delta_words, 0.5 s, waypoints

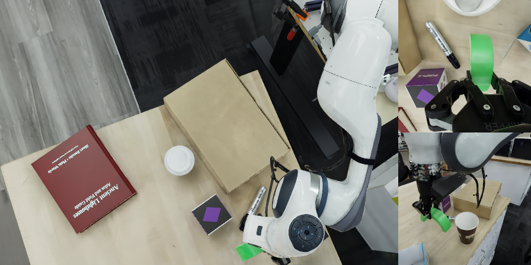R 165 1251 -31, -11 99 -7, 52 0 -85, 41. Camera 1350, 0 98 20, 100 0 0

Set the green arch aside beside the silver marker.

R down 38 near 2 tipleft 1 open 16
